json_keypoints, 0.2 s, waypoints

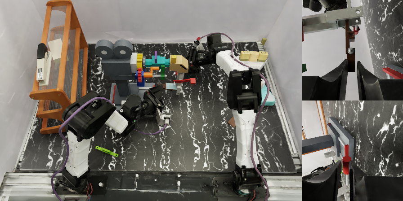R 510 -94 78, 19 87 -46, 0 -47 -88, 13. L 388 -8 97, 62 -77 -12, 1 17 -99, 13. Camera -172 -4 921, 52 4 -85, 2 -100 -4
{"right": {"points": [487.9, -197.7, 133.1, 510.5, -85.7, 92.7, 510.4, -101.3, 63.2]}, "left": {"points": [313.5, 84.8, 111.8, 388.4, -5.2, 80.8, 388.2, -10.6, 113.0]}}

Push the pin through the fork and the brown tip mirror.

{"right": {"points": [488.0, -197.7, 133.2, 510.5, -88.8, 87.0, 510.5, -98.1, 69.3]}, "left": {"points": [313.5, 84.4, 108.6, 388.0, -6.0, 81.0, 388.3, -9.6, 100.6]}}
